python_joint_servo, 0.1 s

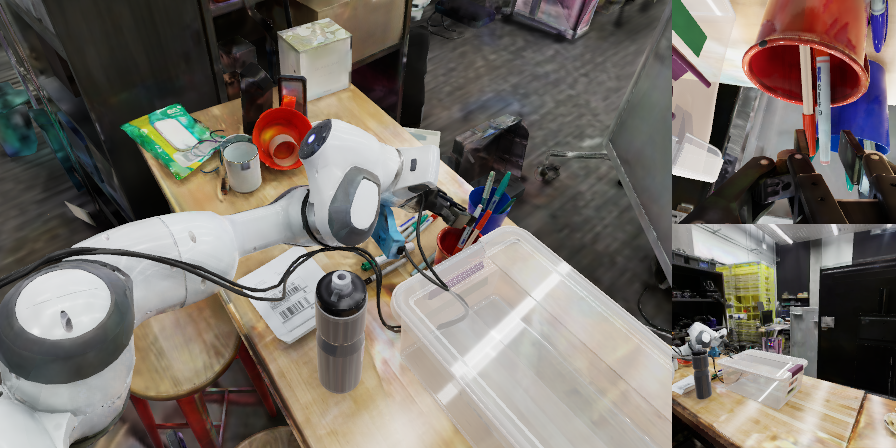R joints -89 -82 104 -90 43 148 35, 697 384 123, 72 -30 -62, 22 95 -20, 29. Camera 159 -11 772, 38 57 -73, 83 -55 0
arm.servo_j([-1.560, -1.424, 1.813, -1.576, 0.747, 2.591, 0.614])
arm.gripper.move(0.029)

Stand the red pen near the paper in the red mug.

arm.servo_j([-1.560, -1.427, 1.808, -1.574, 0.746, 2.588, 0.615])
arm.gripper.move(0.030)
